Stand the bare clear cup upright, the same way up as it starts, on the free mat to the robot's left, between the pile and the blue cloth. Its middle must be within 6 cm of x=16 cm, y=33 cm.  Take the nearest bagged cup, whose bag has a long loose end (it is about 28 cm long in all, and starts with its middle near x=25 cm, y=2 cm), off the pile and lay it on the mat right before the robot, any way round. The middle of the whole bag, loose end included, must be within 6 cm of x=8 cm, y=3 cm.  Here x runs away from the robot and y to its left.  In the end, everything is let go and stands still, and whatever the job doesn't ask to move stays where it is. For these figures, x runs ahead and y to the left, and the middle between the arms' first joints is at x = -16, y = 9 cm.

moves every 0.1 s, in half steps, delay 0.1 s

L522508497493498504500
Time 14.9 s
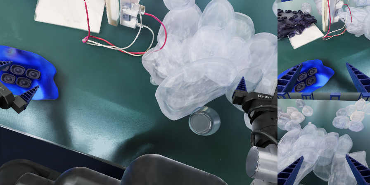C578 R585722307515555582598500482104e559721204 L422727314556556561574499433103e387675207

L545514496484498509500
L586524486473500515500
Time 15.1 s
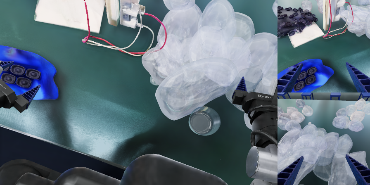C578 R585722307515555582598500482104e559721204 L427729314551564558576497435103e383669211

L608532483466498519500
L635536477461500523500
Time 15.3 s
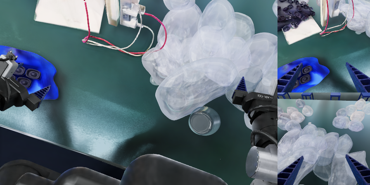C578 R585722307515555582598500482104e559721204 L436732312546573550577494437103e379665220

L648536477456498527500e478496714
L659532473453498530500e511488776
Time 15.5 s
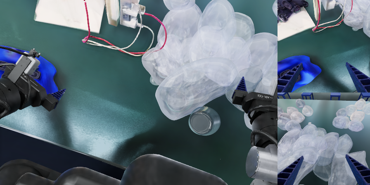C578 R585722307515555582598500482104e559721204 L445735310544580542578491438103e378665232

L659526473453496536500e563514806
L651520473463480533500e615570772
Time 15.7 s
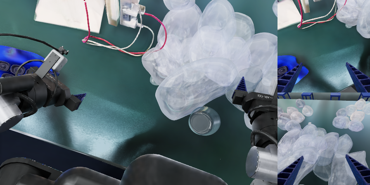C578 R585722307515555582598500482104e559721204 L459738307540587530577485439103e379668251

L651518473466464532500e665614739
L666512467471454528500e708622718
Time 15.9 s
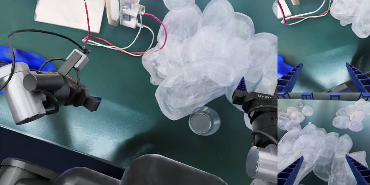C578 R585722307515555582598500482104e559721204 L471741303531592521586482452103e390678270

L680506460475450525500e742606692
L684498450478452522500e755574654
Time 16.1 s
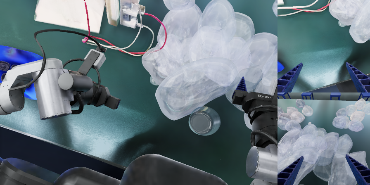C578 R585722307515555582598500482104e559721204 L487742299522596516594484470103e411688285

L672494448480456517500e737540601
L646496452482462510500e690516547
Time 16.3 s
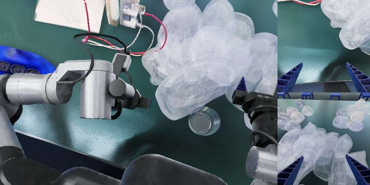C578 R585722307515555582598500482104e559721204 L504742294515598512598487487103e432692293

L622502456482462508500
L618510457481460506500
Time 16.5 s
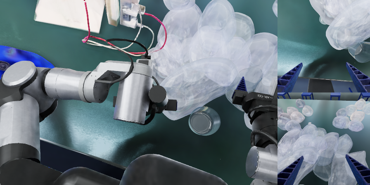C578 R585722307515555582598500482104e559721204 L514742290512599508599488498103e445693294

L620514456481458506500
L607524461489476506463e604478491
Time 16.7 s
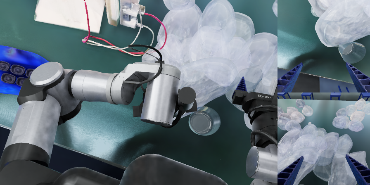C578 R585722307515555582598500482104e559721204 L526743285510600503598490515103e458693293

L596530466497494503463e586468493
L567528480501500502462
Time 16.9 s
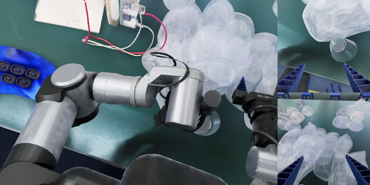C578 R585722307515555582598500482104e559721204 L538747281509600501598491517066e469690291

L544522486500500500480
L518512496501500502491
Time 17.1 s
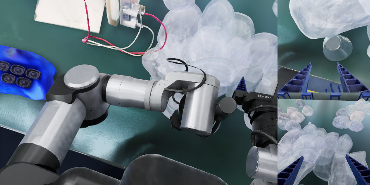C578 R585722307515555582598500482104e559721204 L542749280509600501598491517053e472690290

L506502498e506484506
Le499486511
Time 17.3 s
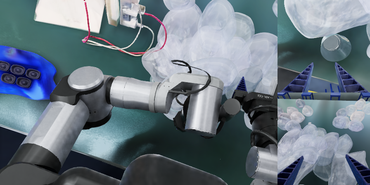C578 R585722307515555582598500482104e559721204 L542749279508600501598492517052e473689290

hold
hold
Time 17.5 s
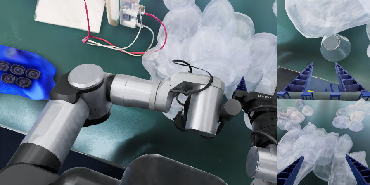C578 R585722307515555582598500482104e559721204 L542749279508600501598492517052e473688291

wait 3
L496522506500500500495
L492542513500500500495
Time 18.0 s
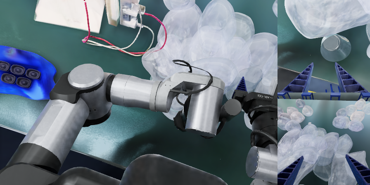C578 R585722307515555582598500482104e559721204 L543750280509600501598491517050e472689291

L489560512500500500483
L496564508500500500485e489502504
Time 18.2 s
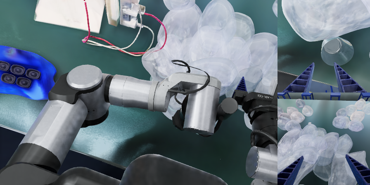C578 R585722307515555582598500482104e559721204 L542758281509600501598491517038e471690291

L499560503500500500481e497496503
L498548507503498501488
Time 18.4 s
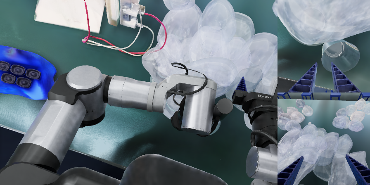C578 R585722307515555582598500482104e559721204 L542763282509600502598491517026e471690291

L499526503501500502471
L499510498498500501477
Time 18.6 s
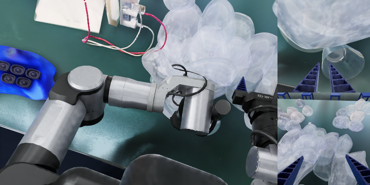C578 R585722307515555582598500482104e559721204 L541765282508600502598492517006e471691290

L502502499499500498490
hold
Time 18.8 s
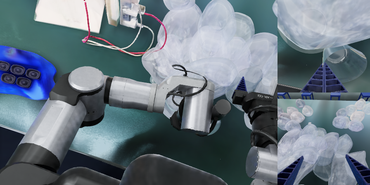C578 R585722307515555582598500482104e559721204 L542765282508600502598491517002e471691290

hold
hold
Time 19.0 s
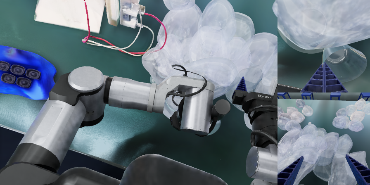C578 R585722307515555582598500482104e559721204 L542765282509600502598491517002e471691291

L500480500
L500460500
L499428503
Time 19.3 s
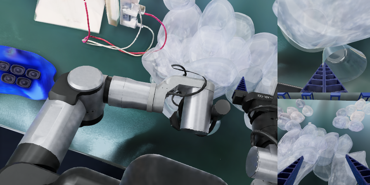C578 R585722307515555582598500482104e559721204 L541760282508600501598492517002e470689292

L493408504
L482408510e487442536
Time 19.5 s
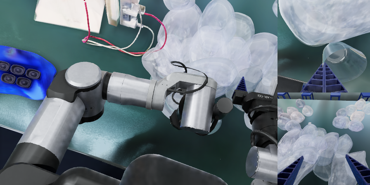C578 R585722307515555582598500482104e559721204 L540753282508600501598492518002e470685294

L471416514e477438539
L481454513
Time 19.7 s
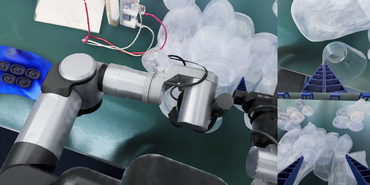C578 R585722307515555582598500482104e559721204 L537744284509600501598491518002e467680298

L497484503
hold
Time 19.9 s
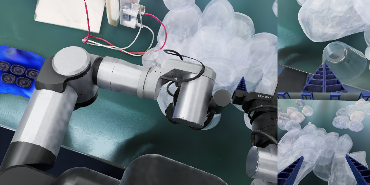C578 R585722307515555582598500482104e559721204 L536743284509600502598491517002e467678299

hold
L477500506500498500498
L454500513500494500498
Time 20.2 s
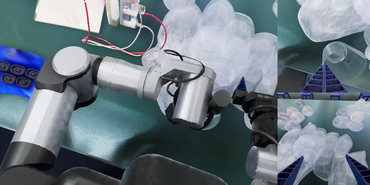C578 R585722307515555582598500482104e559721204 L533743285509600502598491519002e463679300

L416500527498490501498
L393500533498488501498e390482524
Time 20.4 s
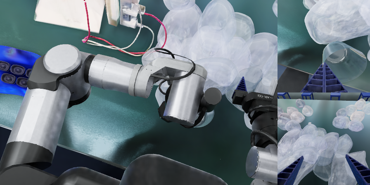C578 R585722307515555582598500482104e559721204 L524742288509600502597491523002e454678302

L376500541500484500498e371474517
L374500539500484500498
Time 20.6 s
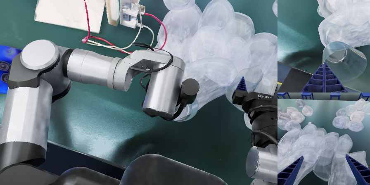C578 R585722307515555582598500482104e559721204 L514742292508600503596491527002e444676303

L371500538500484500498
L374500539500486500498
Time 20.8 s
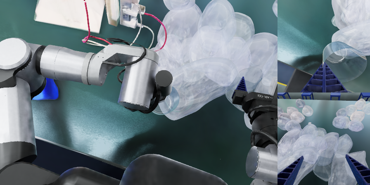C578 R585722307515555582598500482104e559721204 L498742298508600503594492534002e427673301

L372502540500484500498
L372504540500482500498
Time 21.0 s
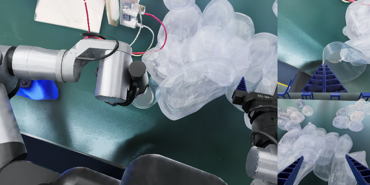C578 R585722307515555582598500482104e559721204 L488743301508600504592491538002e417670298

L382518537500484500498
L392532536500486500498e416478443
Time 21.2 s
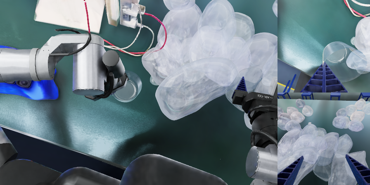C578 R585722307515555582598500482104e559721204 L473745306508600504589491544002e404665291

L418560525498492501498e447506454
L439580518
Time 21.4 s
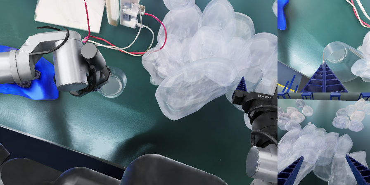C578 R585722307515555582598500482104e559721204 L467749309508600505588491546002e400665288

L461578509
L472568505
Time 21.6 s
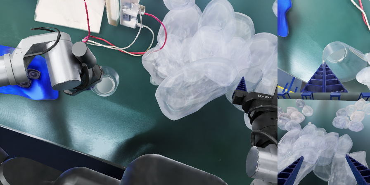C578 R585722307515555582598500482104e559721204 L462759310508600504588491546002e398668286

L490550501
L495538497
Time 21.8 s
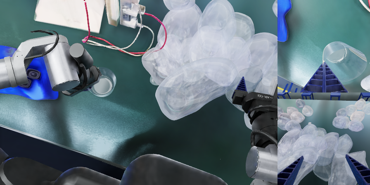C578 R585722307515555582598500482104e559721204 L461763310507600504588492547002e398670285

L499518498
L497506497
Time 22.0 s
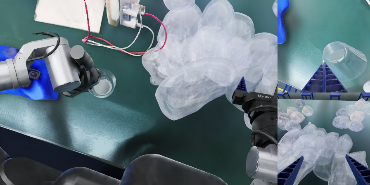C578 R585722307515555582598500482104e559721204 L461765310507600504588492547002e398671285

L497502499
hold
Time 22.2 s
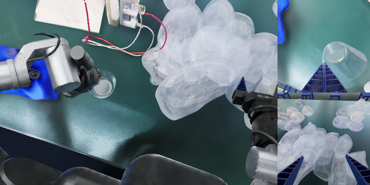C578 R585722307515555582598500482104e559721205 L461765310508600504588491547002e398671285

R496502499493504504500 L499502498500500500529
R491506499485508507500 L499502498500500500529
R482506502478512511500e540484556 L500500500500500500521
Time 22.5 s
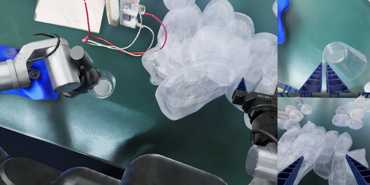C578 R584723306516559579598502478104e561720208 L461765310507600504588492547027e398671285

R475510502471516514500e549476572
R473508501466518513500 L500476500
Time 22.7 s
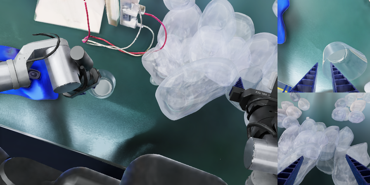C578 R581725306518571568595506469104e567717217 L461765310507600504588492547030e398671285

R466510500463518516500 L497452499
R466514499463518514500e708344562 L488416502502500499512
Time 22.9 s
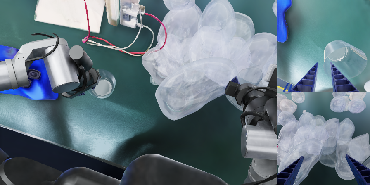C578 R577725307516577562593509466104e578711222 L460761309507600503588492547030e397668285

R471524488454522515500e651340577 L479394499502500499512
R452532482451528516500e575362593 L459398497502502499540
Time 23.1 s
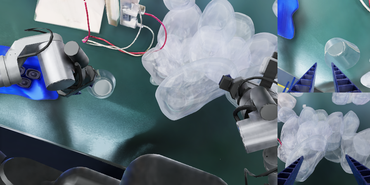C578 R572728306513586549590510458104e591698229 L458750309507600503588492548041e394660283

R436530490456526512500e507406592 L444414491502502499540
R410534489461518515500 L451442493503500501540
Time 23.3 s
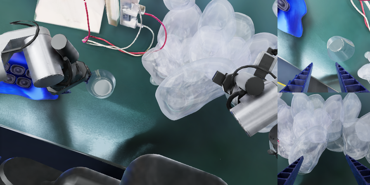C578 R565731304512594533585507448104e594688238 L452741308508600503588491547074e391650280

R402536490463520516500 L467462496503500501529
R398542489461520517500e434480568 L486484496500500500517
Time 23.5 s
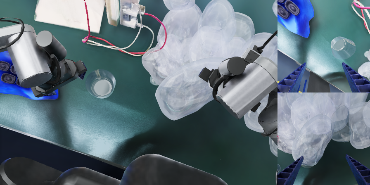C578 R552736302506599516579505439104e588684248 L448737307507600504588492547100e389643276

R400544491461520517500e428484562 L496496499500500500506
R415552496476514510500
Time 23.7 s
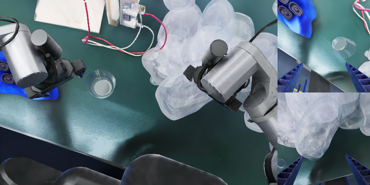C578 R542741302501600503575501434104e581683253 L448737307507600504588492547103e389642276

R426562499489506504500
R449552498
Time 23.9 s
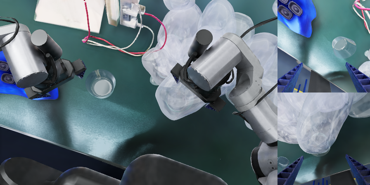C578 R536745302500600501574500433104e577684254 L448737307507600504588492547103e389642276

R470538497e490492509
R489520499e506484506
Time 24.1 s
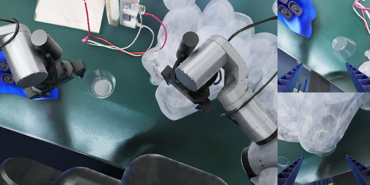C578 R532749301499600500574500433104e575685255 L448737307507600504588492547103e389642276

R503506501
hold
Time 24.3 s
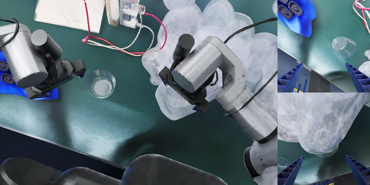C578 R532750302500600500574500433104e575684256 L448737307507600504588491547103e389642276

hold
hold
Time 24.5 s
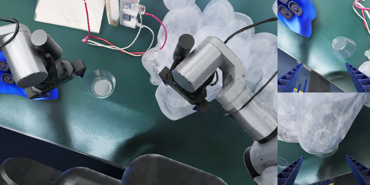C578 R532751302500600500574500433104e575684256 L448737307507600504588491547103e389642276

R501518502
R501536504
R500546500500498500500
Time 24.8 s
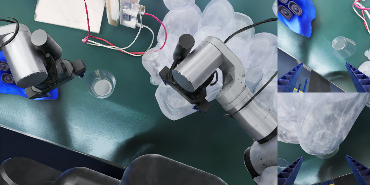C578 R532754302500600500574500433104e574685255 L448737307507600504588491547103e389642276

R499544498e502500499
R501540496e503496501
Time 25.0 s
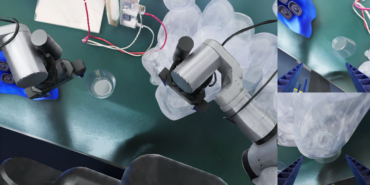C578 R532759302500600500575501433104e575685255 L448737307507600504588491547103e389642276

R506534500
R502532499
